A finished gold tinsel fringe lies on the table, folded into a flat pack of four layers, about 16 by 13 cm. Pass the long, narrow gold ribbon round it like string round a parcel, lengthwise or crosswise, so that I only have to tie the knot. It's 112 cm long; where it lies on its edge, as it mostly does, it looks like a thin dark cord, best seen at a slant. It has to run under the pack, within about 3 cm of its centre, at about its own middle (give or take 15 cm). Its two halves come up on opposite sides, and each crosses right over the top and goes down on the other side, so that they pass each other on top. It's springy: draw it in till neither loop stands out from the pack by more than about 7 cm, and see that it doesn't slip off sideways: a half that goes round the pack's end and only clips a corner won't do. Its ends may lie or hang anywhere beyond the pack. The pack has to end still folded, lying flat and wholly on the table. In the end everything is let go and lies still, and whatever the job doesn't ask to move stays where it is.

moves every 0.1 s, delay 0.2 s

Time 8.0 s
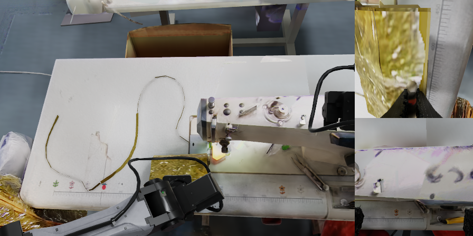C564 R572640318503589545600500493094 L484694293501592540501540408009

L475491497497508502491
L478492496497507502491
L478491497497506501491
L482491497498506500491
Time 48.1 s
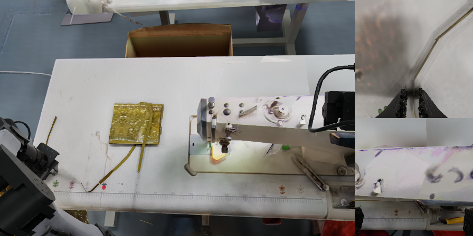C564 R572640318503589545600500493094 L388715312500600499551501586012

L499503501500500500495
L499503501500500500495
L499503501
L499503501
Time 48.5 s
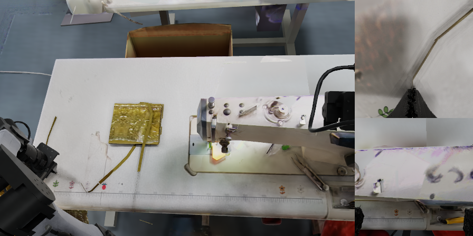C564 R572640318503589545600500493094 L387715312500600499551501586002

L499503501
L499503501
L500502500
L500502500
L500502500
L500502500
L500502500
L500502500
L500502500
L500502500
L508482501502503503500
L515462502504506506500
L521442502507509509500
L526427503509511511500
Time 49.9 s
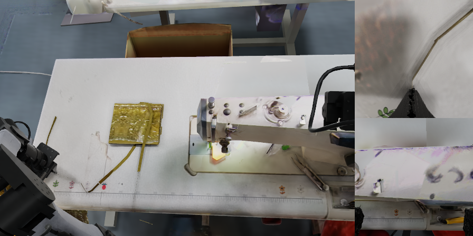C564 R572640318503589545600500493094 L388715313500600499552501586001

L529423499508511511500
L532429496505511510500
L535433499504512509500
L536431505506514510500
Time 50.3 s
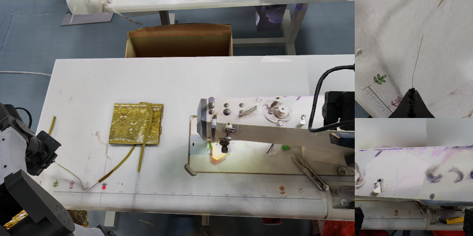C564 R572640318503589545600500493094 L395696317489599511561498579001

L541431511508517509500
L545434513508520508500
L548440516508521507500
L550444518509521507500
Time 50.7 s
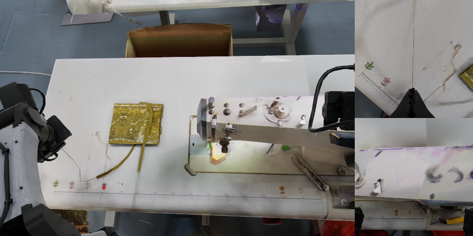C564 R572640318503589545600500493094 L407679322484597520575498566001

L550449522510522508500
L549452526511523508500
L546462534509525506500
L543473542506527504500
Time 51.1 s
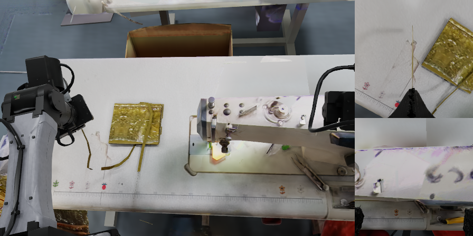C564 R572640318503589545600500493094 L425666332486594531590498544001

L540489549503529503500
L540496552502530502500
L540501554504532500500
L540502559507534499500
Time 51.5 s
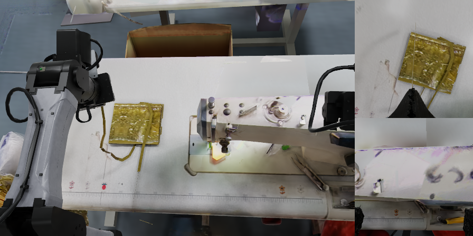C564 R572640318503589545600500493094 L439663346492593536598501518001

L538507557506531498500
L536511557505528498500
L532517553503525498500
L529522549502522499500
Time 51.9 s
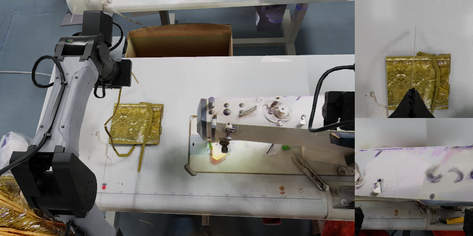C564 R572640318503589545600500493094 L448672363502595532599502490001

L525526545501521499500
L524528543501520499500
L523529539500519499500
L522530534498518499500
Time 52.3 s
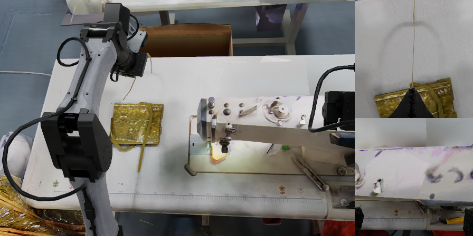C564 R572640318503589545600500493094 L455686379507596527596502471001

L519527523497515500500
L517525513495513500500
L514523503494510500500
L512521502494509500500
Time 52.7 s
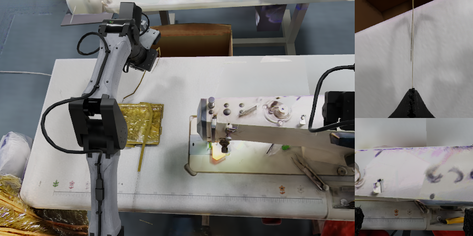C564 R572640318503589545600500493094 L459701393509596525591503458001

L510518497495507499500
L509515495496505499500
L508505490496504499500
L508497493499503498500
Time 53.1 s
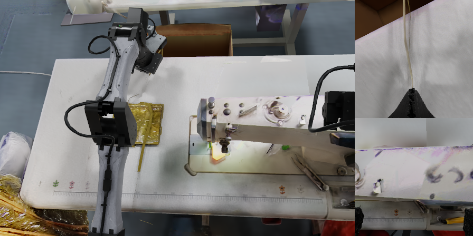C564 R572640318503589545600500493094 L460712396508597521588503453001

L508491496501503498500
L508490496500503498500
L508490498500503498500
L508490497500503498500
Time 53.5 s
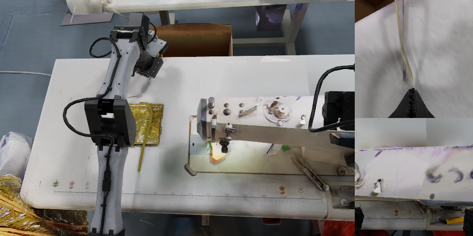C564 R572640318503589545600500493094 L460714395508598518588502452001

L508493497500502498500
L506495496
L503495497
L501492499
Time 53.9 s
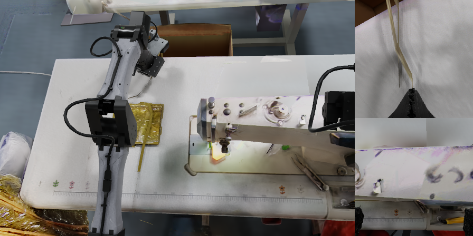C564 R572640318503589545600500493094 L462714395509598518587501450001

L499492499
L499492500
L499491501
L499492502
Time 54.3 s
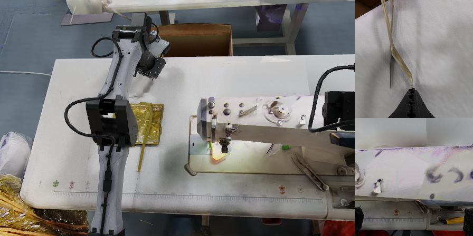C564 R572640318503589545600500493094 L462714394510598517586500450001

L499492502
L499492502
L499493502
L499493502
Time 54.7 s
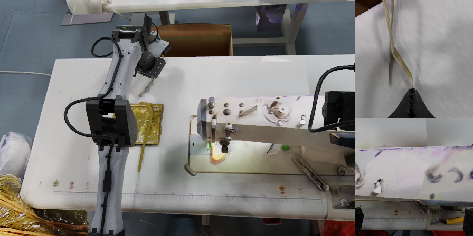C564 R572640318503589545600500493094 L462714394510598517586500450001

L499495502
L499497502
hold
L499503501
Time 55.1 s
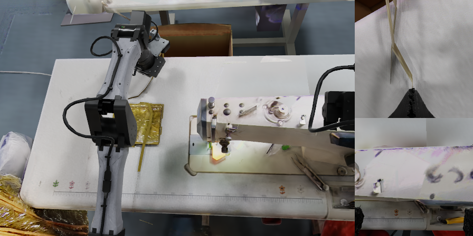C564 R572640318503589545600500493094 L462712394510598518586500450001

L499504501
L499504501
L499504500
L500504501
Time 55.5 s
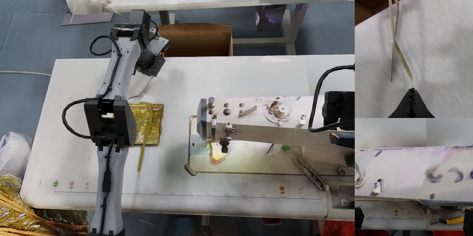C564 R572640318503589545600500493094 L462711394510598518586500450001

L500504500
L500504500
L500504500
L500504500
L507505498499503500500
L513506497499505500500
L513505498499505500500
L517506497499507500500
L519507498500508500500
L518513495498508500500
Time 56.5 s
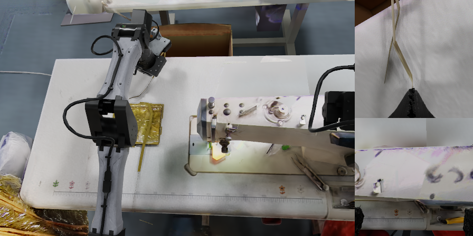C564 R572640318503589545600500493094 L464710394511598519586501448001

L514514495497506500500
L513514494497505500500
L513515495497505500500
L514516495497506500500
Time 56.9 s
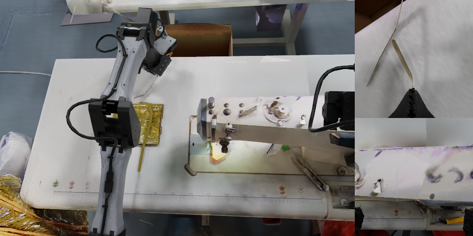C564 R572640318503589545600500493094 L468709394511597520583502444001

L515516494497506500500
L515516495497506500500
L512516495497505500500
L509516496497504500500
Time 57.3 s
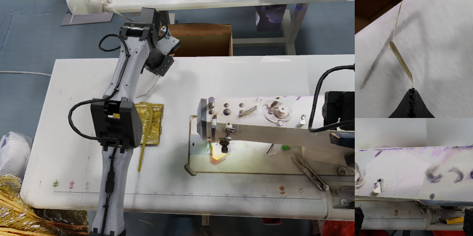C564 R572640318503589545600500493094 L470709394512597520581502441001

L506516496496503500500
L505516496496503500500
L505516495496502500500
L504517492495502500500
